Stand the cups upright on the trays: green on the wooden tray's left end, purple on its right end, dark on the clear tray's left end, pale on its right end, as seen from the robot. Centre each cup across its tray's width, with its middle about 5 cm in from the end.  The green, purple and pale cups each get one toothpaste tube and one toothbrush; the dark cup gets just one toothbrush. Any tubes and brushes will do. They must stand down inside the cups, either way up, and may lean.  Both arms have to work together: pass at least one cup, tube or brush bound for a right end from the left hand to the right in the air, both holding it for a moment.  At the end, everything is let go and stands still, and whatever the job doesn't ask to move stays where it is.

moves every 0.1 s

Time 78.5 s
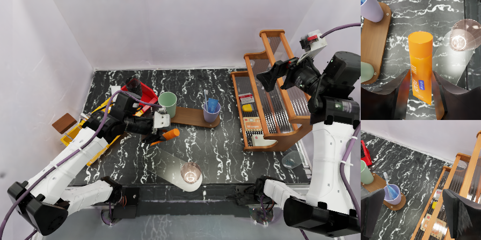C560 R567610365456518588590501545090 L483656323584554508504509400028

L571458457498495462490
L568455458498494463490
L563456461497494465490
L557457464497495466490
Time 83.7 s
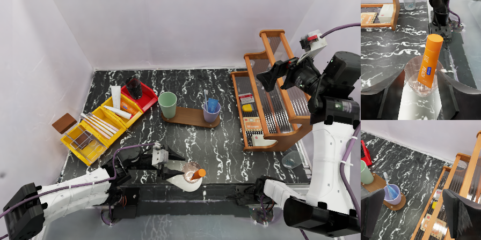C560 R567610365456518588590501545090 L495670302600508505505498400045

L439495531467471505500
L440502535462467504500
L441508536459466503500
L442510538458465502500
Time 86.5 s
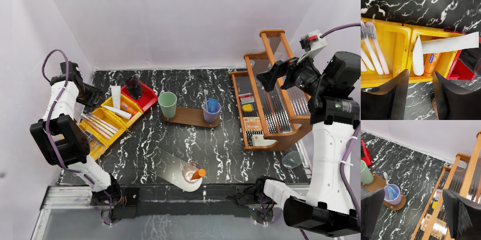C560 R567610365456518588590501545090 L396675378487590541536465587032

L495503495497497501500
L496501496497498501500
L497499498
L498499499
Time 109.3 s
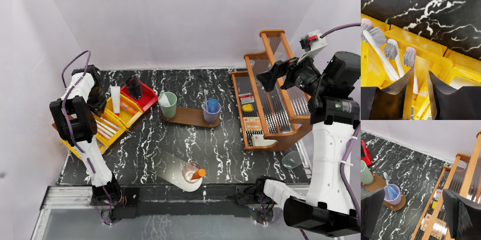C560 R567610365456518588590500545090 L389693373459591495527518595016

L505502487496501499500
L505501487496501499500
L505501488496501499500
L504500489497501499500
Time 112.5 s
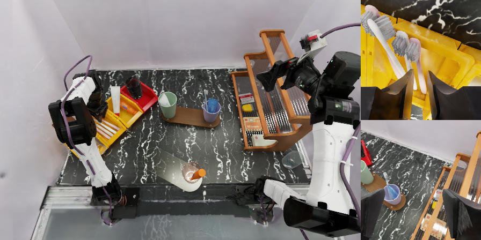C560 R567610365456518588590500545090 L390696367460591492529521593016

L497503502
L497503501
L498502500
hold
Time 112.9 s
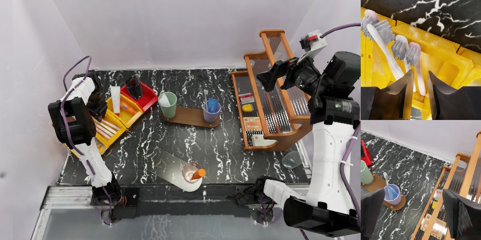C560 R567610365456518588590500545090 L389696368460591493529520594016

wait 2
L499504499
L498507499
L499507499
L499505500
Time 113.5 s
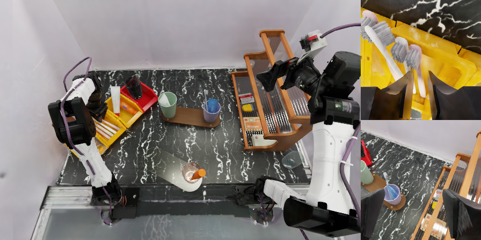C560 R567610365456518588590500545090 L389697367460591492528520594016

L499503501500500500483
L499502500500500500483
L499502500499500500491
L500502500499500500493
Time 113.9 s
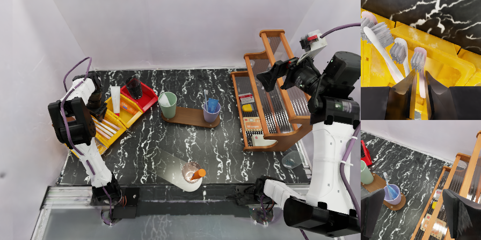C560 R567610365456518588590500545090 L389697367460591493528520594007

L500502500499500500493
L500502500500500500493
L501492501501500503493
L502482502502500506493
L496474500500500506493
L489465499498501505493
L485443502500502509493
L484428503502503513493
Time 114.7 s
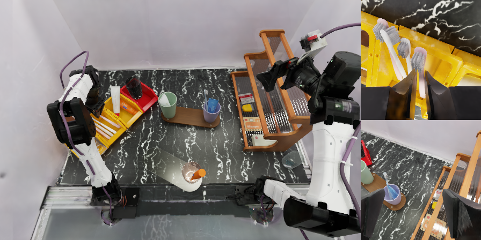C560 R567610365456518588590500545090 L387689370456590495528519594007

L489419506505507517493
L496414510508511518493
L519420524515521515493
L540427538521530512493
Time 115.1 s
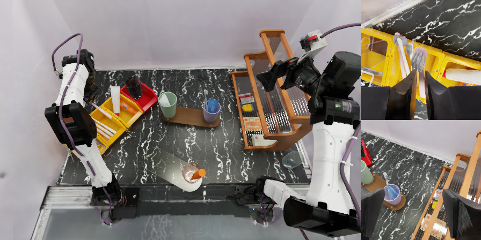C560 R567610365456518588590500545090 L387669376445583509537515592007

L560436540523537510493
L568440544526541508493
L573444537526542507493
L577445534527543506493
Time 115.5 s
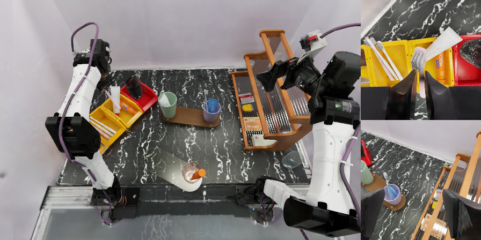C560 R567610365456518588590500545090 L407655385450574545569502572007

L580443529528543505493
L584440527528544504493
L586438524529544503493
L587437521529544503493
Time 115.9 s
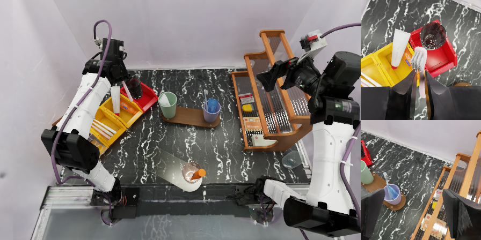C560 R567610365456518588590500545090 L430643391473560575593495537007

L589439515529545503493
L590437511529546502493
L590437503530545501493
L589435496530545501493
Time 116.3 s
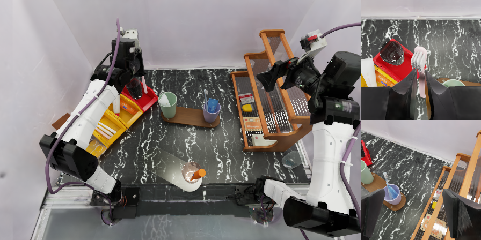C560 R567610365456518588590500545090 L454632394507544590600494495007

L582439488529541500493
L576440483529539499493
L558461484524530499493
L544480486519523498493
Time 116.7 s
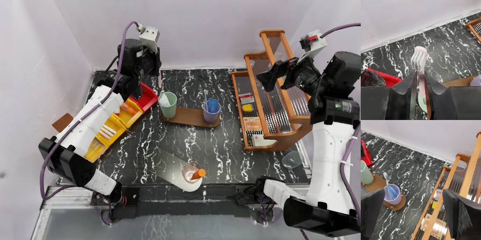C560 R567610365456518588590500545090 L473625390536529589593500463007

L527493492514514498493
L516496497510509498493
L511485498510506496493
L510476498510505495493
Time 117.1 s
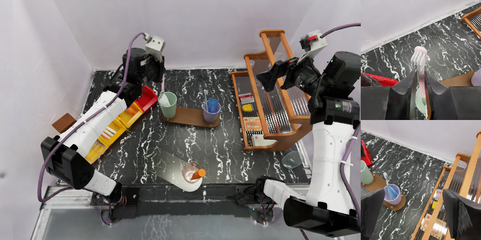C560 R567610365456518588590500545090 L476632390540529587590503457007

L510473497510505495493
L510472496510504495493
L509473496509504496493
L509475496508504496493
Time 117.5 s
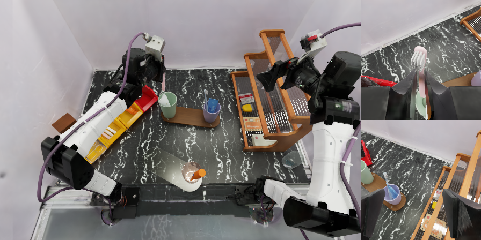C560 R567610365456518588590500545090 L476630390541526587590503456007

L507476496508504496493
L507481497506503497493
L505489498504502498493
L503498499
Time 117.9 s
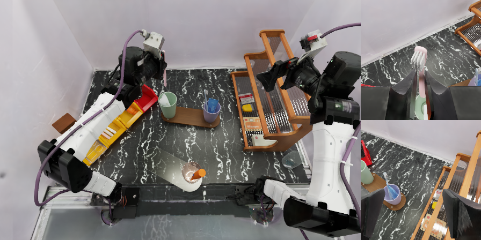C560 R567610365456518588590500545090 L478624389545519588589503454007

L501503501
L500505501
L500505501
L499505501
L499505501
L500505501
L500505501
L499505501
L500505501
L500505501
L500505501
L500505500
L500505500
L500504500
L500504500
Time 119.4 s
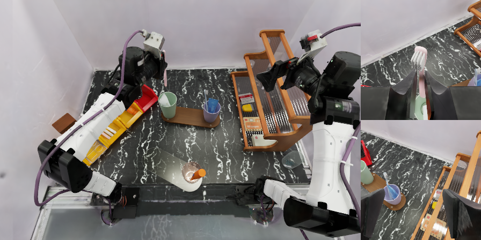C560 R567610365456518588590500545090 L478624389545519587589503454007

L500503501
L500502501
hold
hold
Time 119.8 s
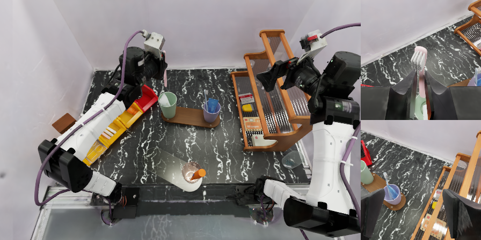C560 R567610365456518588590500545090 L478625389545519587589503454007

hold
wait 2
L497502504502489502493
L494504507503479504493
L499506505507466507493
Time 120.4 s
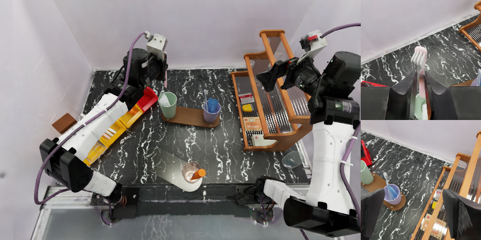C560 R567610365456518588590500545090 L480626389537521590592506461007

L501505502511456508493
L505516500512464506493
L504526500511474502493
L494537502509483499493
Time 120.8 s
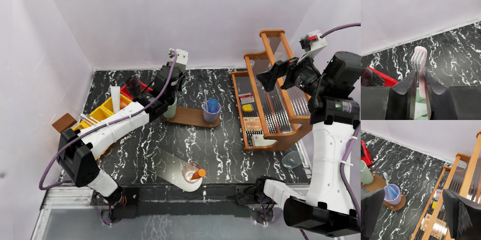C560 R567610365456518588590500545090 L487638387513518597597518483007

L489538505508487497493
L492539504508492495493
L494540504508494495493
L497537503507497495493
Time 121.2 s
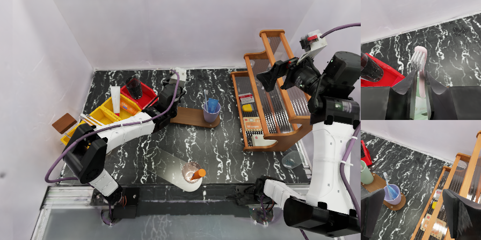C560 R567610365456518588590500545090 L484658387506518598598520490007

L499533503506498495493
L501520502506499495493
L501514502505499496493
L501502502505499496493
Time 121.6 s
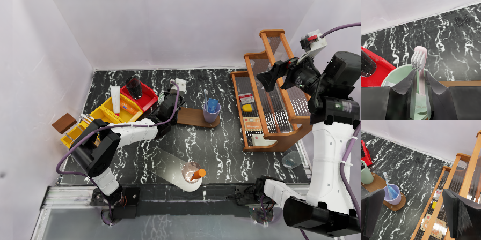C560 R567610365456518588590500545090 L484669386506517598598519491007

L501494502505499496493
L501493501504499497493
L501494501503499498493
L501494501503499498514
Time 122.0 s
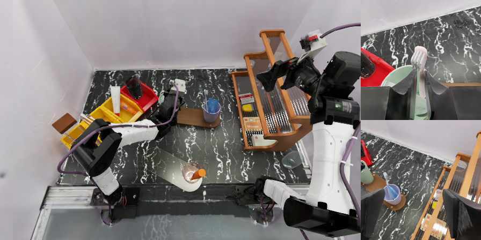C560 R567610365456518588590500545090 L484669387506515599598518491007

L501494501502499498513
L500495501502499498512
L501497500
L501497500
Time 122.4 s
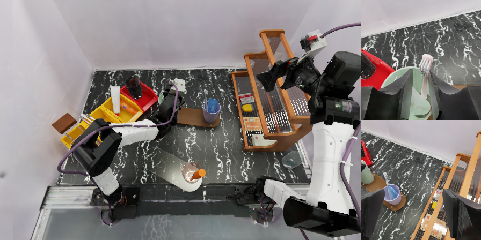C560 R567610365456518588590500545090 L484667387506513599598517492019

hold
hold
L496497492
L494493483498498501500
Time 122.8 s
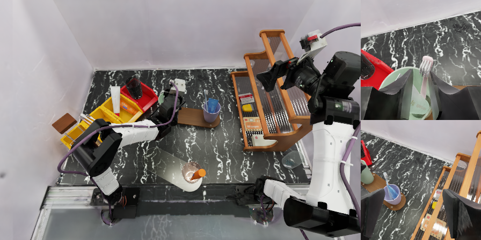C560 R567610365456518588590500545090 L484667386506513599598517492019

L491483468496498502500
L488472456495497503500
L467459459490490500500
L448454467485481497500
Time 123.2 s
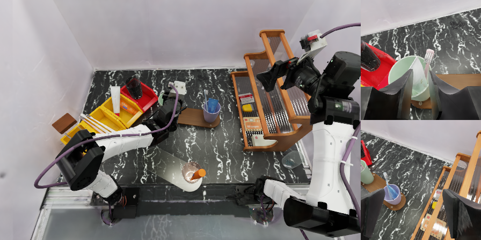C560 R567610365456518588590500545090 L483658375504517599598516493019

L427459479479473494500
L415463485476467492500
L407482485472465492500
L406498482468466492500
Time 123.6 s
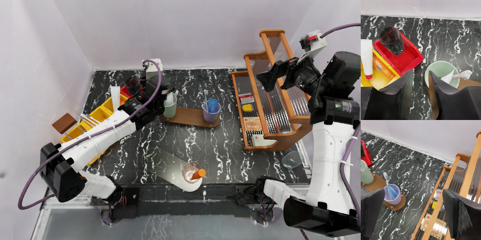C560 R567610365456518588590500545090 L462641375480532593598504520019

L405508479467466491500
L408514478466467490500
L411522477465467488500
L415524475466467487500
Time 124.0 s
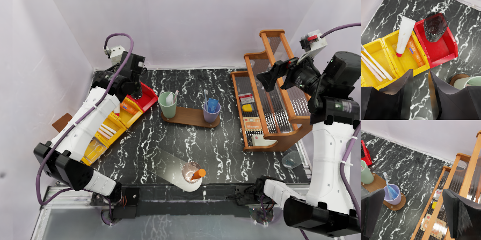C560 R567610365456518588590500545090 L433640375455556570585501553019

L420530475467466485500
L425535475468465484500
L434547476469464483500
L442556477470464483500
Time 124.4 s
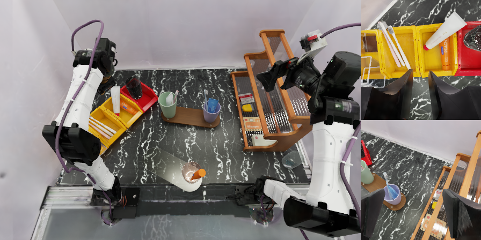C560 R567610365456518588590500545090 L408651374445577533560508580019

L453564478472465484500
L460566481475467485500
L468563482479472487500
L473559483483476489500
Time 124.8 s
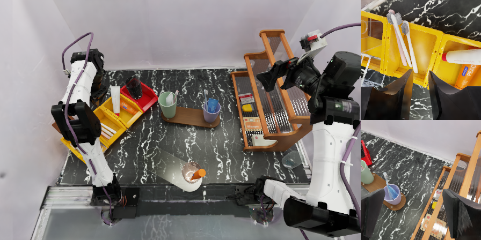C560 R567610365456518588590500545090 L393674373451587498534522591019

L482546482487483492500
L488537481490489495500
L494526480492494497500
L497519481493497498500
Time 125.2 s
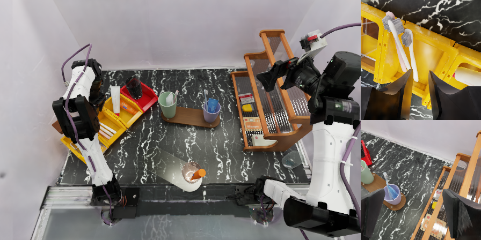C560 R567610365456518588590500545090 L389686370455588486527528592019

L498510485495498498500
L498503487496498499500
L498498488496498499500
L498497487496498499500
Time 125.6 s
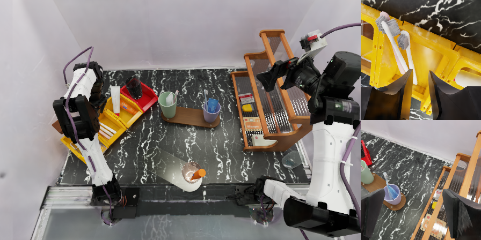C560 R567610365456518588590500545090 L389688370455588486527528592019

L498496486495498499500
L498496486495498499500
L498496486495498499500
L499497487496498499500
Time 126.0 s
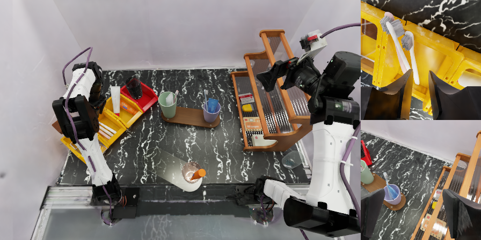C560 R567610365456518588590500545090 L389688369456588484526530592019

L500497491497499499500
L501497494
L502497497
L501498500
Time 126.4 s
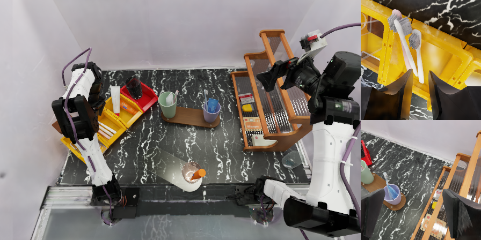C560 R567610365456518588590500545090 L389688367457588481525533591019

L501498501
L501498501
L501498501
L501498501
L501497502
L500497502
L500498502
L500498502
hold
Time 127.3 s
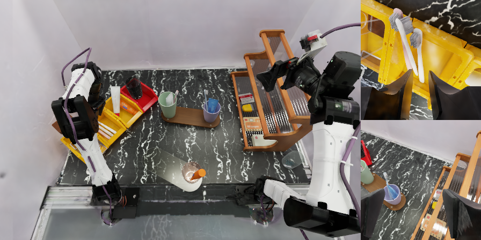C560 R567610365456518588590500545090 L389687366457588481525532591019

hold
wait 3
L497508503502500500500
L495517506503500500500
L493525501
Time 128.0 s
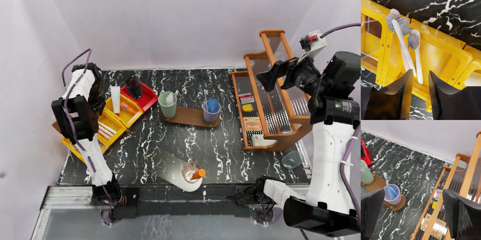C560 R567610365456518588590500545090 L389690367457588482525531592019

L492530497
L492526494501499500500
L493519496501499500500
L494510501
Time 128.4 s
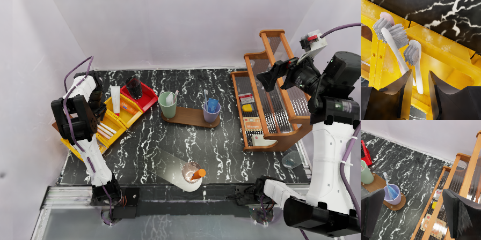C560 R567610365456518588590500545090 L388697364458588480524532592019

L496505502
L497503501
L497502500
L497502499
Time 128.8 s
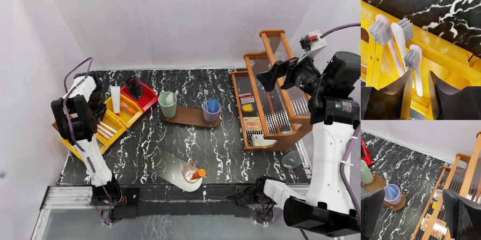C560 R567610365456518588590500545090 L387698365457588481523531592019

L497502499
L498502499
L498501499
hold
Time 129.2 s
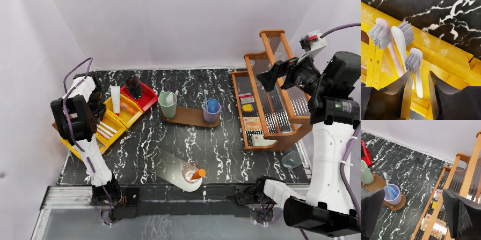C560 R567610365456518588590500545090 L387698365457589481524531592019

hold
hold
L500500499500500500480
L500500500500500500480
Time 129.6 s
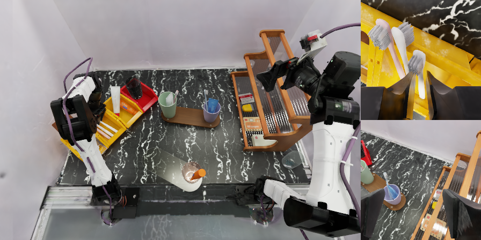C560 R567610365456518588590500545090 L387698364457589481524531592009

L500500500500500500489
L500500500500500500493
L500500500500500500493
L500500500500500500493
L500491502501500504493
L500483504502499507493
L494473504499500507493
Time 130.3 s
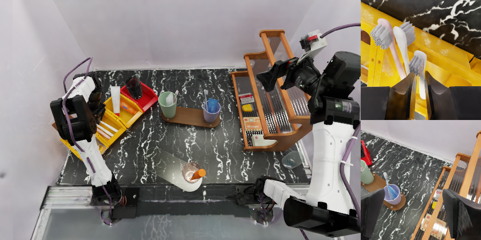C560 R567610365456518588590500544090 L386697364457588482523531592007

L487466502496500506493
L485447506498502510493
L487438505497504514493
L497435501500511514493
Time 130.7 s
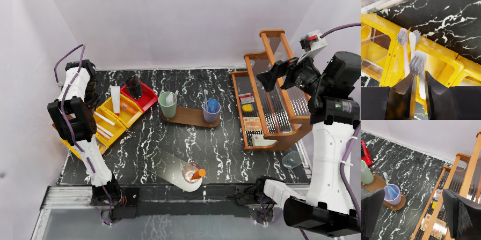C560 R567610365456518588590500544090 L383681369450586488522526594007

L506435500504517514493
L532445492508529506493
L551449487514537499493
L563460477515543494493
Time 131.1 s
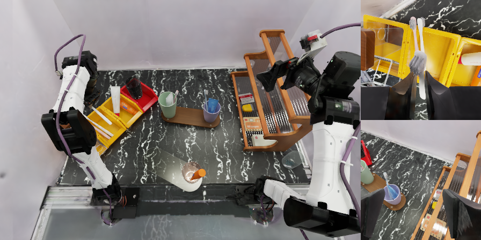C560 R567610365456518588590500544090 L392664364446584508544520588007

L569469477517545490493
L572479479516547488493
L575484480515548488493
L577485482515548487493
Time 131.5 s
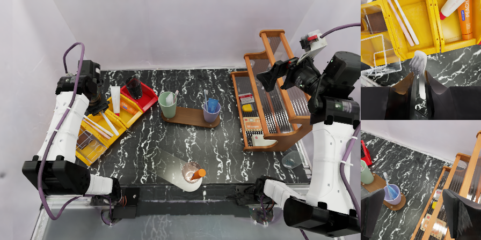C560 R567610365456518588590500544090 L413655351466584542579501562007

L578483482516548487493
L578481481516548486493
L579480480517548486493
L580478480517548486493
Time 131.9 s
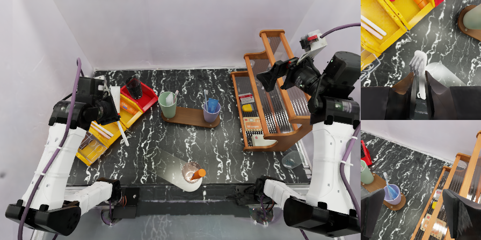C560 R567610365456518588590500544090 L434649341501577563597483519007

L581477479517548486493
L582474479518547486493
L583473478518547486493
L583472476519547485493
